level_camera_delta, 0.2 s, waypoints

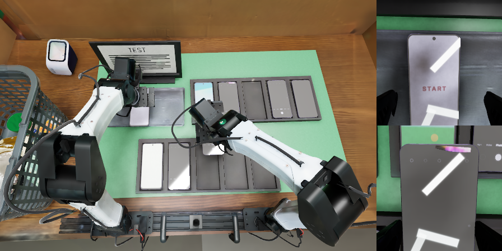R 85 717 226, 1 95 30, 100 -3 5, 76. L -184 719 353, 2 94 35, 100 -2 1, 94. Camera 791, 0 94 33, 100 0 0

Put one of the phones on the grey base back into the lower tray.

R556489471504503502488 L498533494498499503501
